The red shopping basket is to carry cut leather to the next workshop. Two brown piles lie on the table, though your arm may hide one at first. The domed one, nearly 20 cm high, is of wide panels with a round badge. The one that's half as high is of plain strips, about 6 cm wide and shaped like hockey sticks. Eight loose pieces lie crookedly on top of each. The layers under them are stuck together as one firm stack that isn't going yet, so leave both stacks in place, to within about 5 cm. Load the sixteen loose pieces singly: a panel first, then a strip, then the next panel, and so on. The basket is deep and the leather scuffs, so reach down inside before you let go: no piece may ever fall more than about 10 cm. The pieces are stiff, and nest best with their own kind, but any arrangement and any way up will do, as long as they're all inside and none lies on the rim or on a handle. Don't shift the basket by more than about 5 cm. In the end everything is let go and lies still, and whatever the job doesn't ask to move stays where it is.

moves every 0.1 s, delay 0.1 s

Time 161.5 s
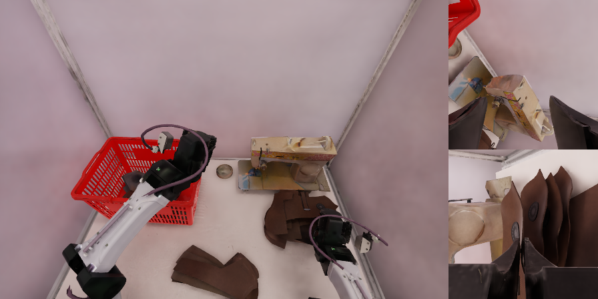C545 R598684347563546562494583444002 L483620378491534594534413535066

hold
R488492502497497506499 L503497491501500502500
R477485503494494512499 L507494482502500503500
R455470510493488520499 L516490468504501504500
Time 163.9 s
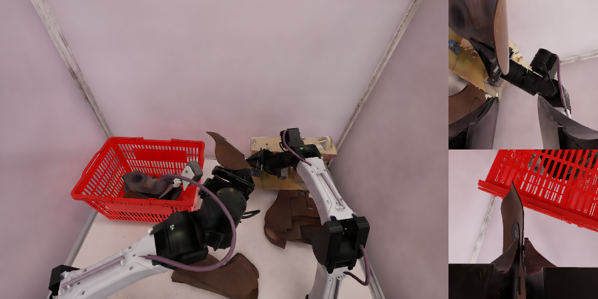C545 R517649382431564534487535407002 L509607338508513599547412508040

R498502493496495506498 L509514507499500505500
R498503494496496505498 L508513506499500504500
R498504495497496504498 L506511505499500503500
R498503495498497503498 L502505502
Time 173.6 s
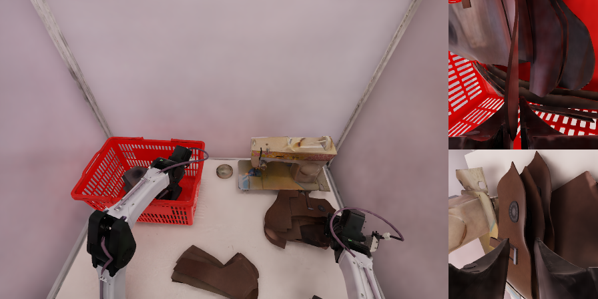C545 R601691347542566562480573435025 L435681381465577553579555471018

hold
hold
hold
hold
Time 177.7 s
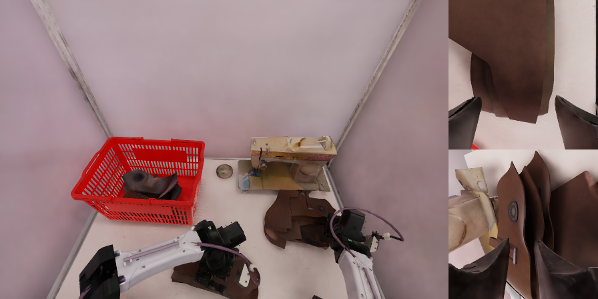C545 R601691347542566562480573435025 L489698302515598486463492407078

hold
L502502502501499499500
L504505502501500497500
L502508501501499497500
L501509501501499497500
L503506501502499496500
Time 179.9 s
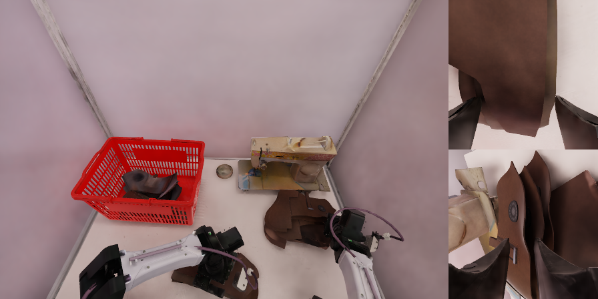C545 R601691347542566562480573435025 L488705301514598485463491407078

L502496501
L502497501
L502498501
L501499501
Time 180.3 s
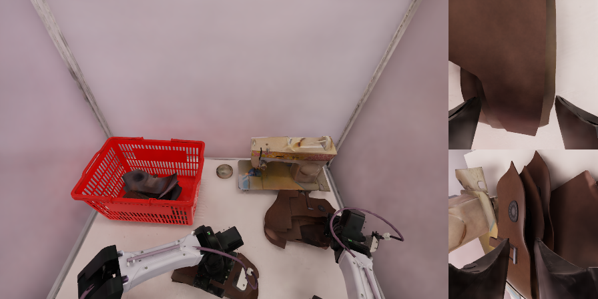C545 R601691347542566562480573435025 L488704301515598486463492407078

L501499501
L501499501
L501499501
L501499501
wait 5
L500501500
hold
hold
L500501500500499500464
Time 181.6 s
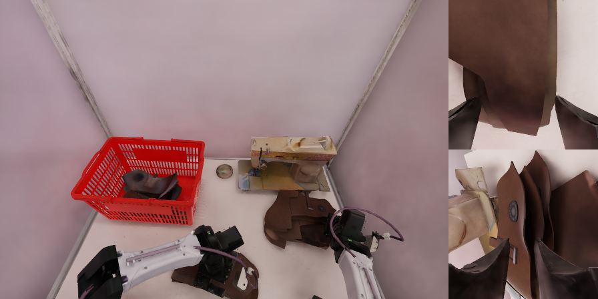C545 R601691347542566562480573435025 L488704301516598486463493407078

L499501500500499500464
L500501500500500500473
L499501499500500500486
L500501499500500500486
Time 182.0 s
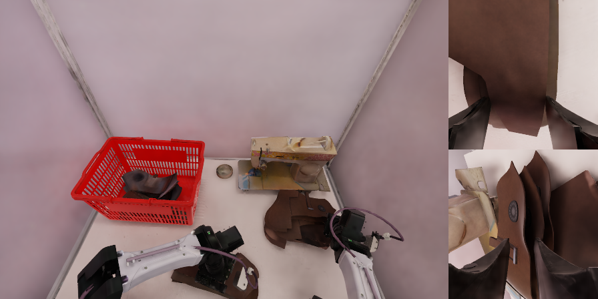C545 R601691347542566562480573435025 L488704301516598486463493407057

L500501500500500500486
L499501500
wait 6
L499501499
L499501499
L499501499
hold
hold
hold
R502503503 L494485495498498502490
R504505505 L489469492495496504490
R506507507 L490444501494486499490
R507508508 L495421514495476491490
R505505507 L493415524496467485490
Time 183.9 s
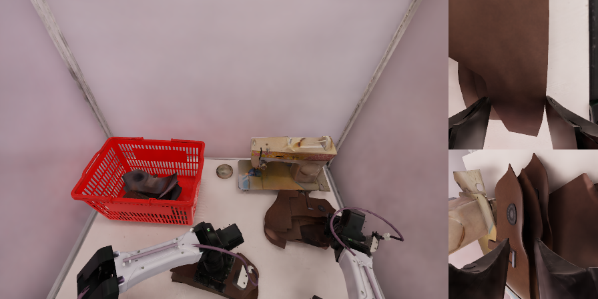C545 R603693348542567561479572434025 L488694302519597484470490405057

R502501506 L487418526494463484490
R501500505 L484429523492462485490
R501500505 L485437521490463486490
R502502506 L485442522490462485490
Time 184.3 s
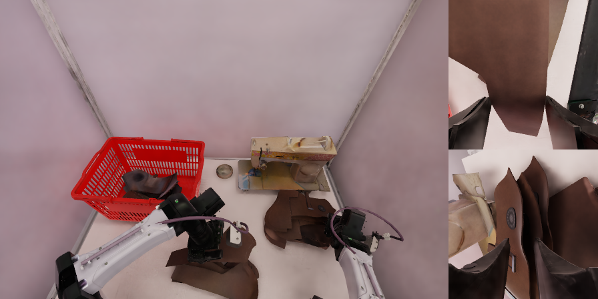C545 R603693348542567561479573435025 L484670312540591493506490401057

R503503508 L485443523490462484490
R504505509 L483443525490462483490
R505505511 L482444526491463483490
R506504512 L480449528490463483490
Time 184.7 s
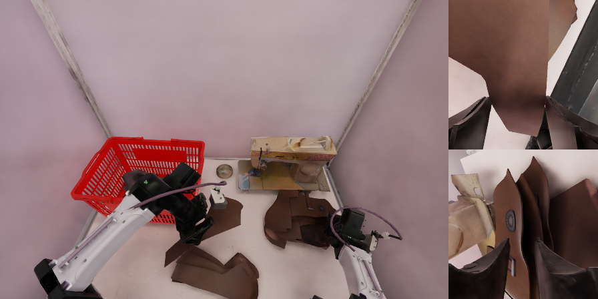C545 R604694349541568561479572434025 L480657321553585504537481409057

R507503513 L478455529489463483490
R507501513 L475460531488463483490
R507500512 L474463533488463483490
R506498510 L474467535487463483490
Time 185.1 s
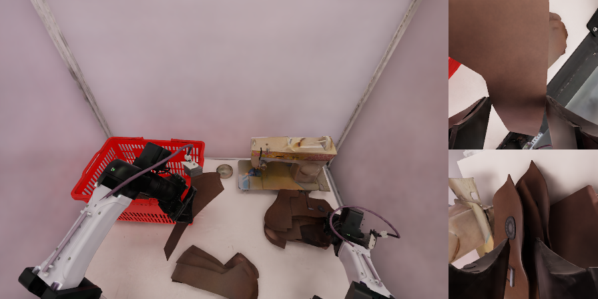C545 R605697352541568561478572434025 L471645331561577519564466431057

R504495508 L474471538486463483490
R503494506501499498495 L472477541485464484490
R502494506500499498495 L471482543485464484490
R502494505500499498475 L469485544485463484490
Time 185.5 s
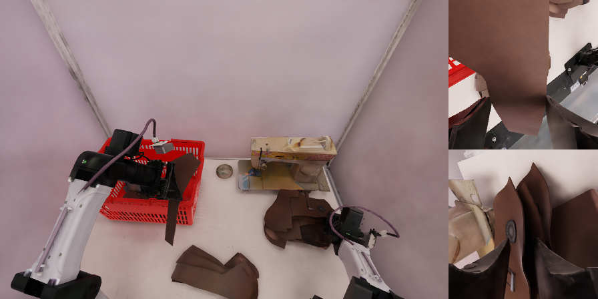C545 R606698353541568561478572434023 L461636342562570535578450463057

R502494505500499498479 L467486544485463483490
R502494505500499498488 L465486547487463483490
L463488551488463483490
R500502499 L461496554489462485490
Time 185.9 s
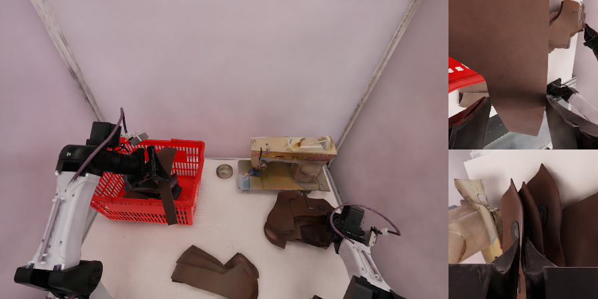C545 R606696354542566562479574436002 L450633352556569546577436502057

L459500556489462486490
R499495497 L454512558489461490490
R498489495 L448521560488460494490
R497484494 L443540555485462501490
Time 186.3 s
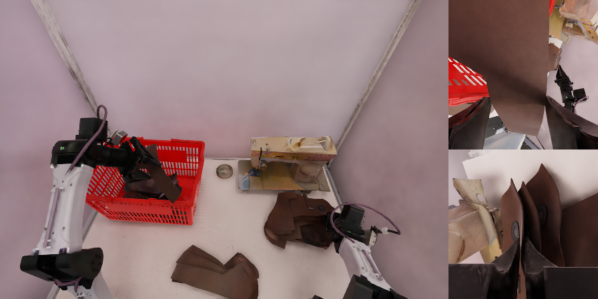C545 R606696354542567561480573434002 L439635365547570554561430538057

R497478492 L441554550483465506490
R498480494 L445569535480471512490
R499485497 L449578522478475516490
R500490499 L457586506476480518490
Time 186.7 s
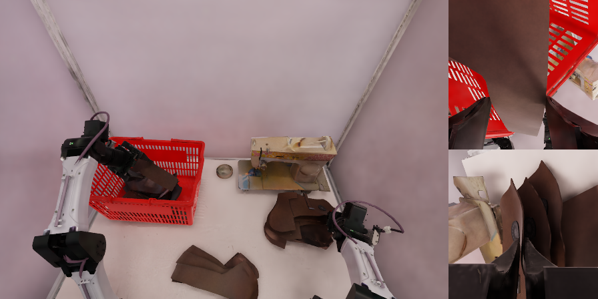C545 R605692352541569560480571433002 L424654376526584548547446570057

R501493500 L463590497474483518490
R501491502504501499498 L470581494477488517490
R502490503504501499498 L477570495480491515490
R502490503504501499498 L482551497486494512490
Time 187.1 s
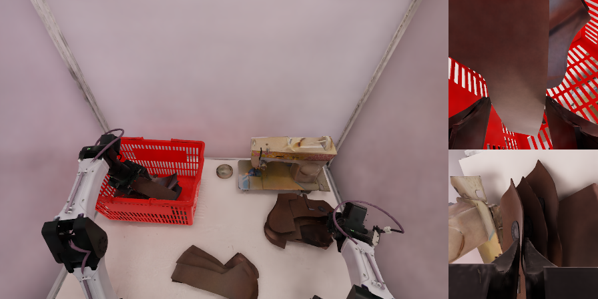C545 R605693351541569559480570432002 L417678372510596525542473586057

R502491503504501499498 L487538498490496509490
R502493503503501500498 L491524501495497507490
R501495503 L492516504497498506490
R501496503 L493512505498498505490
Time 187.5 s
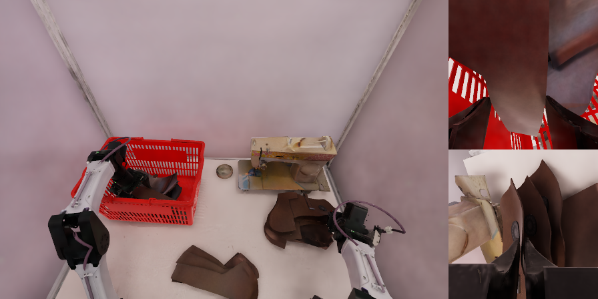C545 R605691351541568560480571433002 L415684370506598519541481589057

R501497502 L494509505499499505490
R501498502 L494509505499499504490
R501499501 L494509505499499504490
L495509504498499503490
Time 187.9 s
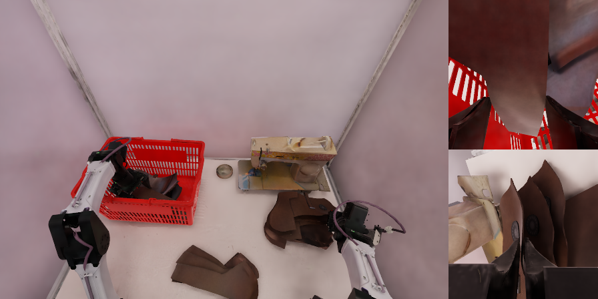C545 R605690352542567561480572434002 L415685371504598519541481589057

L496507503499499503490
L498503502
L499497502
L500496501
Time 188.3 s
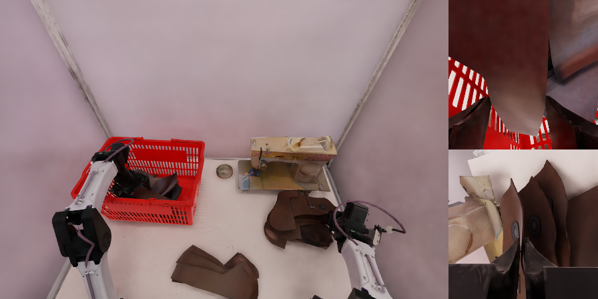C545 R606690352542567561480573434002 L414688371501599517541484590057

L500496500
L500496500
L500496499
L500496500
L500496499
L500496500
L500496500
L500496499
L500496500
L500496500
L501496500
L500496500
L501496500
L500497500
L501498500
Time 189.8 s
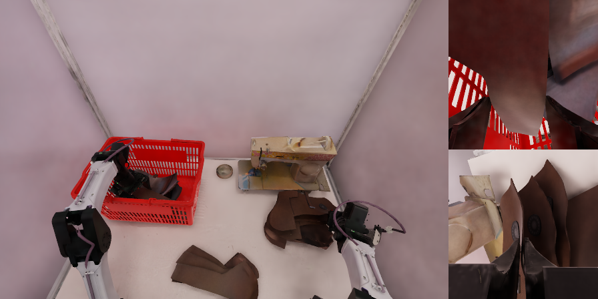C545 R605690352542567561480573434002 L414688372501598517541484590057

hold
hold
hold
L500500500499500500514
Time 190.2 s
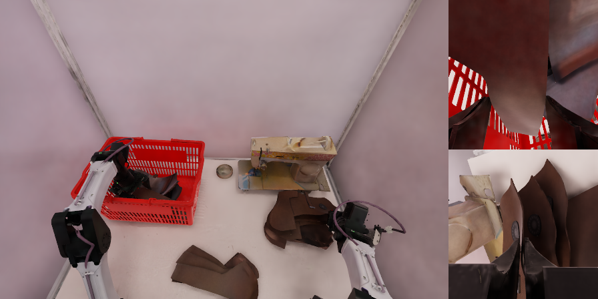C545 R605690352542567561480573434002 L414687372501598518541484590057

L500500500499500500510
L500500499499500500508
L500503498
L500505497
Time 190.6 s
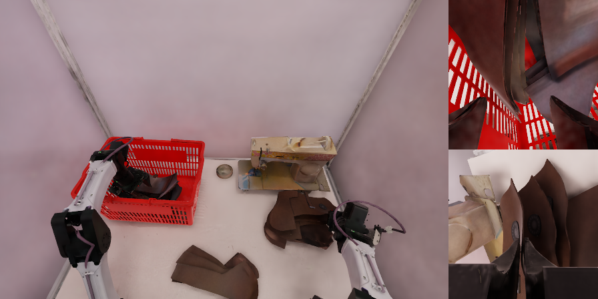C545 R605690352542567561480573434002 L413686372501598519541482590066

L500505497
R491492501498499504498 L500491494
R483484501496498509498 L500477490497500499500
R472473503494496513498 L508462499503500500500
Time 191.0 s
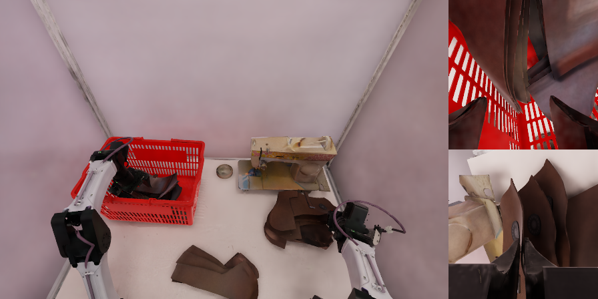C545 R605689352541568561479572434002 L414685371501598518541484590066

R464467504492494516498 L516455509509500501500
R453465504490490519498 L534452512514500503500
R447466503488488522498 L550446512519501504500
R442472500486487524498 L562437503524501505500
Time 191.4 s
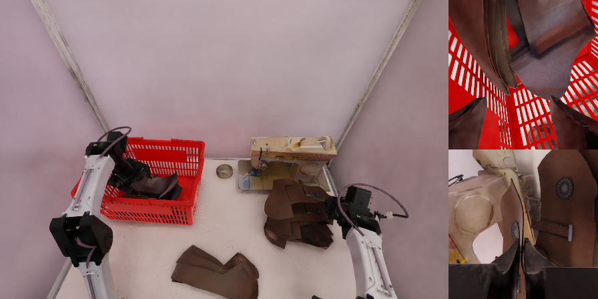C545 R595672358526572564476570432002 L422671374500596528543474587066

R440477497484486524498 L564429496528500505500
R439486495482486525498 L562428488531498505474
R439492495480485525498 L559436484530496504474
R439500497479485525498 L559447481529496503481
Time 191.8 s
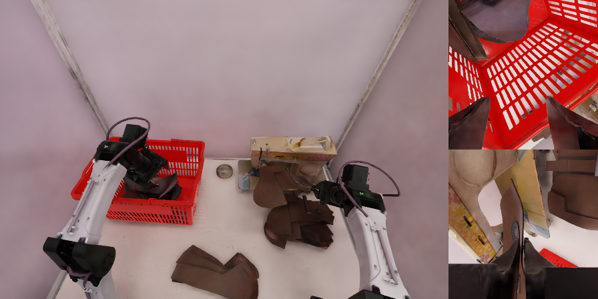C545 R579661363502579561475559423002 L445648367500585553549454574041

R439504498479485525498 L559451482530495502500
R439512500478486525498 L558453480531495500500
R440516501478487526498 L558449479534495499500
R441520502478488526498 L558446477536495496500
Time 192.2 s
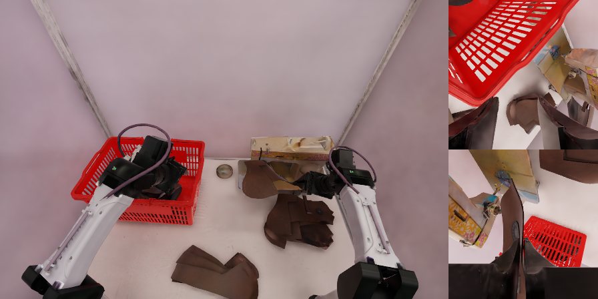C545 R562661367477585547477542412002 L467635354503568573553437557040

R441521502479489527498 L558445476537494495500
R438512505482489529498 L559445475537494493500
R434502509484490531498 L560445474536493491500
R427480515494488532498 L561451475533494490500
